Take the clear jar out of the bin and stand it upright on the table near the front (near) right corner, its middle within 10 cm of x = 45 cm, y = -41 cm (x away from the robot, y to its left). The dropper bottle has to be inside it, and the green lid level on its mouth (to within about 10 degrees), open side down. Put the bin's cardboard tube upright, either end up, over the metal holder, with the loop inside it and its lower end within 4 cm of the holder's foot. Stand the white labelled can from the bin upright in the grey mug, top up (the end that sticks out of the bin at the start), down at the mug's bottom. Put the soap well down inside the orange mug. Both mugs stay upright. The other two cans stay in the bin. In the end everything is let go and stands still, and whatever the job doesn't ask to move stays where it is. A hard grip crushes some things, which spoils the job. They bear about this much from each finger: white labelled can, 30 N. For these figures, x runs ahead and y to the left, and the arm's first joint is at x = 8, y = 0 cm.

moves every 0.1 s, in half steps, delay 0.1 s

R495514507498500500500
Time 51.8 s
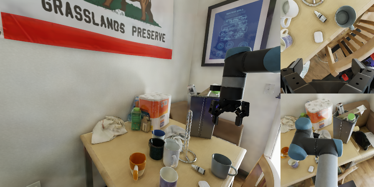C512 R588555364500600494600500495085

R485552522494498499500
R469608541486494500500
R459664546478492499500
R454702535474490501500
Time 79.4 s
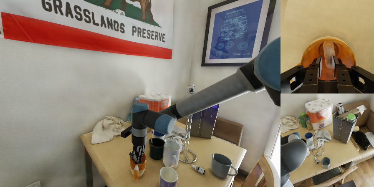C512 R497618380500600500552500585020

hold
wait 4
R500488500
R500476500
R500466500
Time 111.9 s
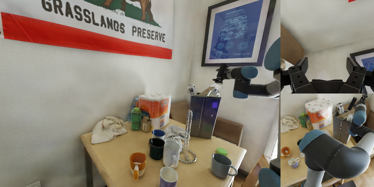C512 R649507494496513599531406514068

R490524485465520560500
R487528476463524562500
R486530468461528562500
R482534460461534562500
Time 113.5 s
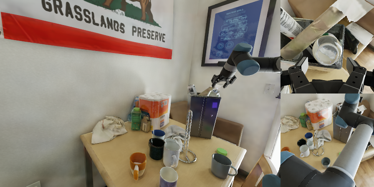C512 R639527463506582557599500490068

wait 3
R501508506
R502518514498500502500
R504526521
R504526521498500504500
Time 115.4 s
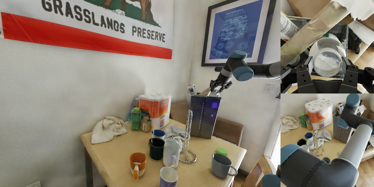C512 R640536470505583556599501490050

R500500498500500500484
R500498496500500500484
R499490490500500500484
R500480486500500500485
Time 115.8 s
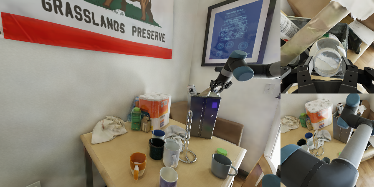C512 R640536469504583556599502490049

R500474482500500500485
R500472482500500500485
R500470482
R500468482
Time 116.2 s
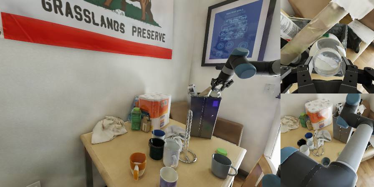C512 R640532466504583556599502490049

R500468482
R500468482
R500468482
R502468482
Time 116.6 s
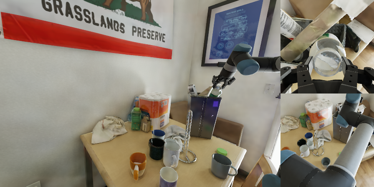C512 R639528463504583556599502490049

R502468482
R502468482
R500468480
R500468480
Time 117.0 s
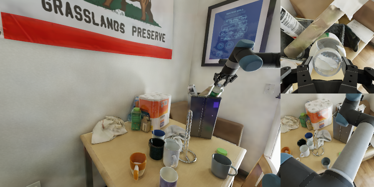C512 R639522460504583556599502490049

R500468482
R500468482
R500468482
R500468482
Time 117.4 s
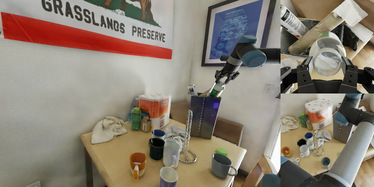C512 R639518456504583555599502490049

R500468482
R500468482
R502466482
R502466482
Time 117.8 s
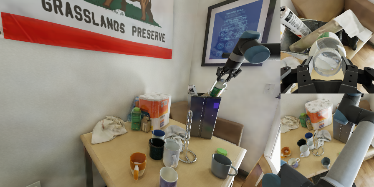C512 R638514454504583555599502490049

R501476488
R501488494
R502494498
R502494498
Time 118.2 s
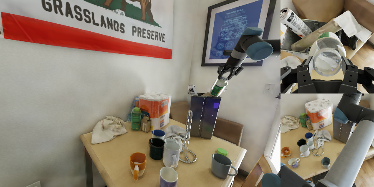C512 R639511452504583556599502490049

R500494498
R500496498
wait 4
R509500493496502500490
R526502471484504498490
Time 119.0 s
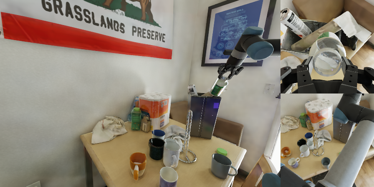C512 R639510451505583556599502490049

R547502443472504497490
R556500420464504494490
R552498417464504496490
R536496436474504497490
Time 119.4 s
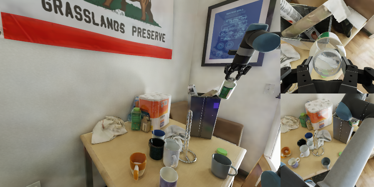C512 R646511441507591541599498487049

R518498468488502499490
R505498491
hold
hold
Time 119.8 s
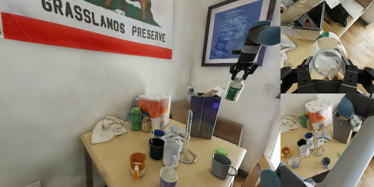C512 R649510435509594533599496486049

hold
R516548518492500501490
R550672554475500503490
R586826572457498507490
R565760550467498506490
R559788513465498510490
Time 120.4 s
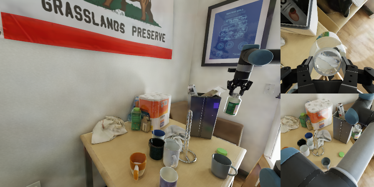C512 R659545444506598517599496488049

R546786481464498512490
R539752478467498510490
R517644476481498506490
R505552489494500501490
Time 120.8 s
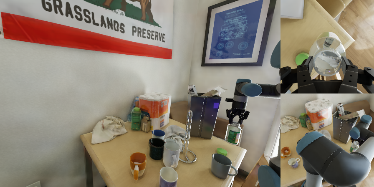C512 R666588442500600498599500489049

R503542490
hold
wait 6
R500510498
R500518498
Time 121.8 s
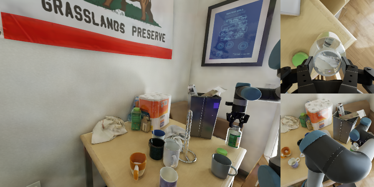C512 R667594441500600496599500489049

R500518498
R502510500
R502506500
R502506500
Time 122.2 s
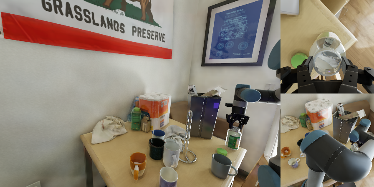C512 R667597441500600496599500489049

R500504500
R500502500498500500521
R500500500498500500521
R500500500500500500521
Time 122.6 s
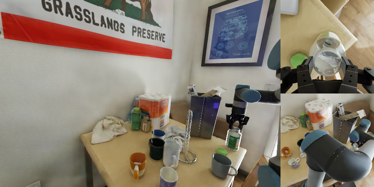C512 R667597441500600496599500489053

R498498500500500500513
R498486500
R500474502
R500468502
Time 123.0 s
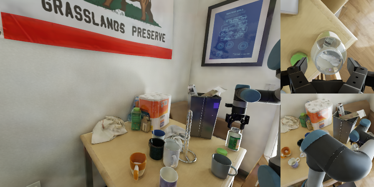C512 R667597440500600495599500489070

R500466502
R500464500
R500462502
R500474502
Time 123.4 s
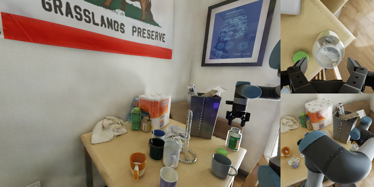C512 R667590440499600495599500489070

R500486502
R500496500
R500496500
hold
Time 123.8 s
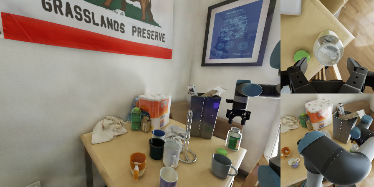C512 R667589441500600495599500489070

hold
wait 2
R456506481499488506500
R363522430496460520500
R285536377493436529500
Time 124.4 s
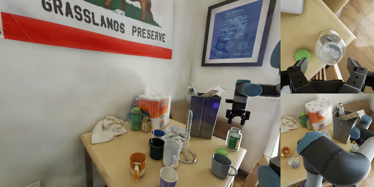C512 R659590437496600494600504497070

R303536375493442527500
R396520428496470516500
R472506479499492506500
hold
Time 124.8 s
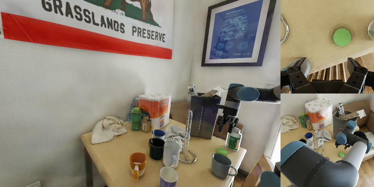C512 R634594421486598489596516522070

hold
hold
R502512502
R507534509502496496500
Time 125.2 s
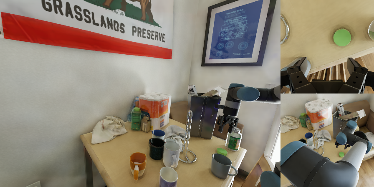C512 R634594421486598489596516523070

R514566518507492493500
R518592522509490489500
R520606520510488487500
R519606514510488485500
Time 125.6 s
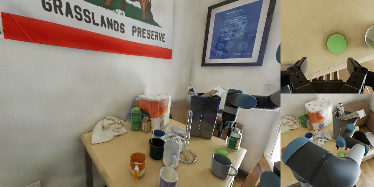C512 R637606425491599494596510527070

R515596508510488487500
R510578503509490489500
R506552501505494493500
R502526498
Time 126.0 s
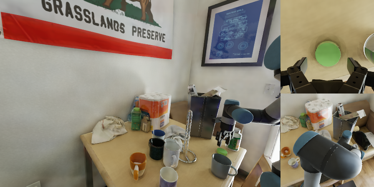C512 R640621426499600500594501534070

R500510498
R498504498
R498504498
hold
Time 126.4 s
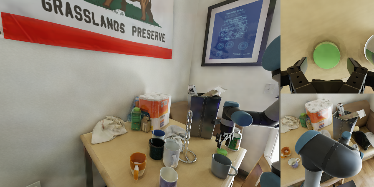C512 R640623426500600500594500534070

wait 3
R500512500
R500524500
R500532498
R500532498
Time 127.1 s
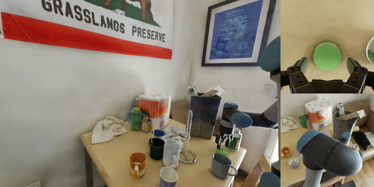C512 R640627426500600500594500535070

R500520500
R500520500
R500520500
R500520500
